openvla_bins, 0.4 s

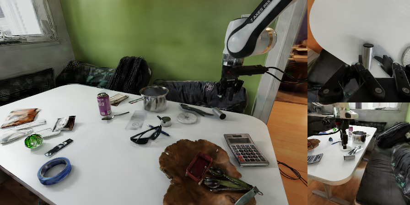R 352 -15 745, 4 90 43, -98 11 -13, 48. Camera 433, -3 -90 -43

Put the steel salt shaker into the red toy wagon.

129 136 136 128 128 128 138
